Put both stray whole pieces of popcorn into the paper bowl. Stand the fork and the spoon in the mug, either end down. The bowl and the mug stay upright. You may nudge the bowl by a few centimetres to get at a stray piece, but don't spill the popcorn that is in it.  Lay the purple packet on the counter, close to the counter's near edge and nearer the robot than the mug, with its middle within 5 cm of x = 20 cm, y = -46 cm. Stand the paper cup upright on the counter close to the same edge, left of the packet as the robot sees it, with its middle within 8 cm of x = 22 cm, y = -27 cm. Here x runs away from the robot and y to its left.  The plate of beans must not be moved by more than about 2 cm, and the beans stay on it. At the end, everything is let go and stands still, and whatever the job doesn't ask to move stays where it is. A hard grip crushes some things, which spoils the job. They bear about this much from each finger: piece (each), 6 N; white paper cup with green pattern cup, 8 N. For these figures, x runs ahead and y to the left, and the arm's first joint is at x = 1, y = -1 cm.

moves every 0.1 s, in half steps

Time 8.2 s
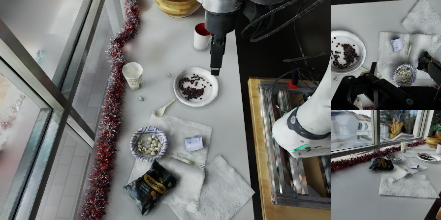C563 R537623348510597477480479404088e640527326

R492518506500492503460
R485538510500486508460
R472564518500476514460
R465582522501470517462
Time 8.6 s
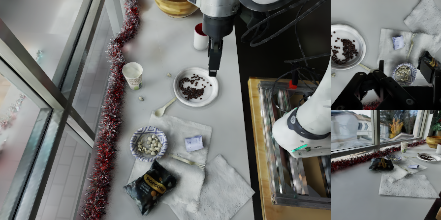C563 R534628349507597478488479403061e638526327

R468582522501470517471
R465584522501468517481
R462584522502468518490
R462582522502468518500
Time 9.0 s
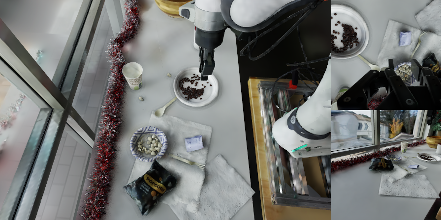C563 R530640353502598480504480402036e631525329

R461584521501468520500
R460586520498466520500
R460584520498468520500
R458586521499466518500
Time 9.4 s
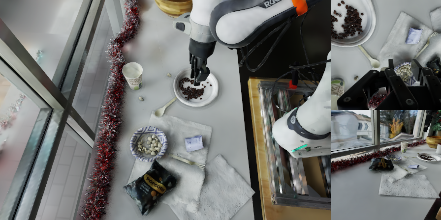C563 R526650355497598480520481404036e623525332

R457588523501466520500
R458584524501468520500
R457588525501468520500
R457590528503466520500
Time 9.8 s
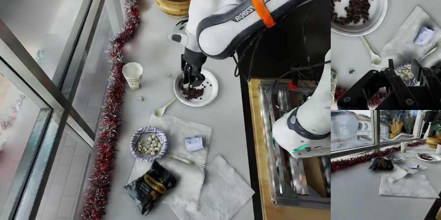C563 R520664358491597478539483409036e609526333

R457586531505468518500
R452586534505466518500
R449588537505466518500
R447584538505466518500
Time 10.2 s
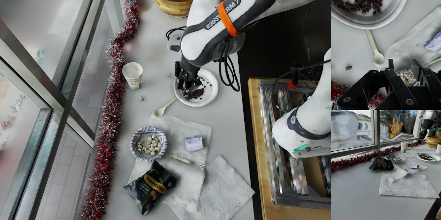C563 R516676361485596476554488417036e594529332

R447584536506468517500
R451578531506470517500
R456568530505474515500
R461556529503478514500
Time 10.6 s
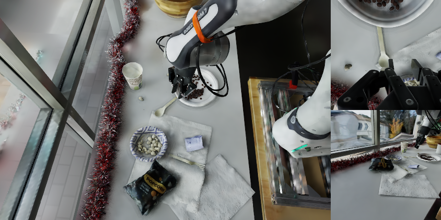C563 R512686363482595476565493424036e581535332

R467542526503484511500
R470532524502488510500
R471524519502490510500
R472520515502490510500
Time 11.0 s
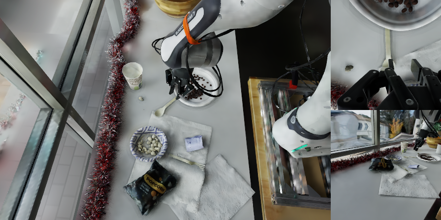C563 R509692365481595475570495429036e575539334

R475518515502492510500
R476518513500492508500
R478518515502492507500
R479516513502494507500
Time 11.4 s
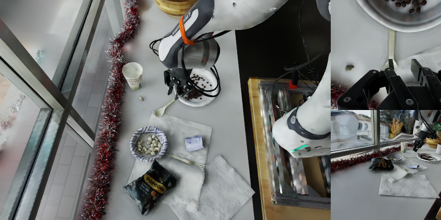C563 R508695366480594474574497432036e572541335

R482510510500496506500
R483506509500498506500
R485502508
R485500508
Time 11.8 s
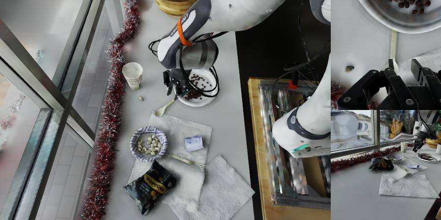C563 R507696366479594474575498433036e571542336

R486498506
R490498507
R495500506
R497500503
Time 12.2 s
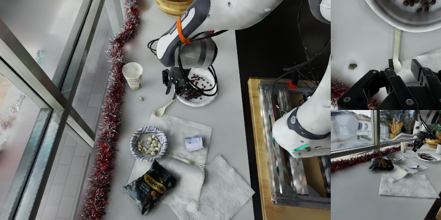C563 R506696367477594474575499433036e571542336

hold
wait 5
R500506500
R500512500
R499518499
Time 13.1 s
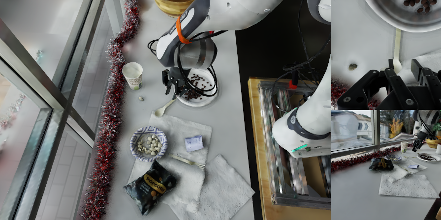C563 R506696367477594474574500433036e570543336

R499522499
R497524500
R497524500
R496522502
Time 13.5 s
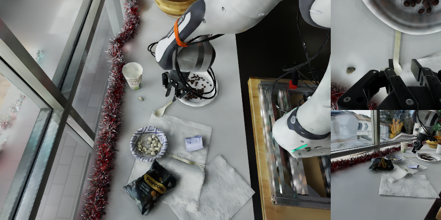C563 R506700367478594474574499433036e568545337

R496522502
R494520503
R494518503
R496518502
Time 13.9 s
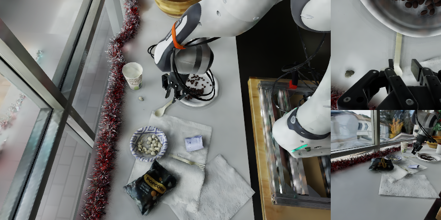C563 R505702366478594474574499433036e566547337

R496518502
R496520502
R496520502
R494520500
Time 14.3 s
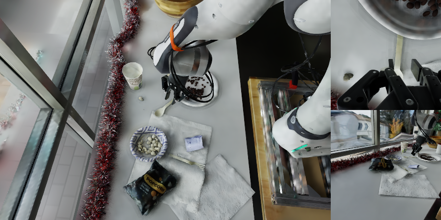C563 R505705366478594474574499433036e564548338

R494520500
R494522500
R496522502
R496522502
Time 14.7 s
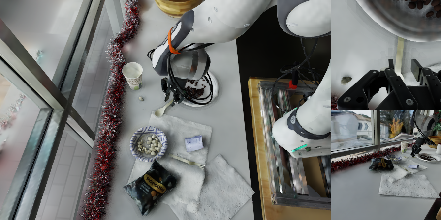C563 R505708366478594474574499433036e562550338

R494518503
R494514503
R494512503
R496510502
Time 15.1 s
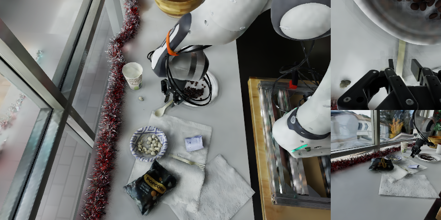C563 R504710365478594474574499433036e561552339

R496510502
R496510502
R497510503
R497510503
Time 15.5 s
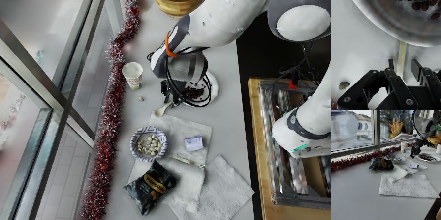C563 R504712365478594474574499433036e560553339

R497512503
R496512502
R496514502
R500500500
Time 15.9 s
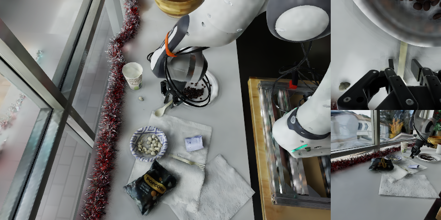C563 R504712365477594474574500433036e560554339

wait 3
R501496501
R500494503
R500494503
R500494503
R501494501500500500464
R501494501500500500464
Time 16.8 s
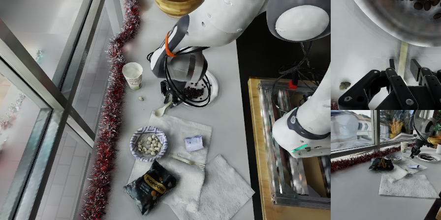C563 R504712365477594474574500433028e560553339

R501494501500500500467
R504490501500500500477
R506490500500500500487
R506490500499500499490
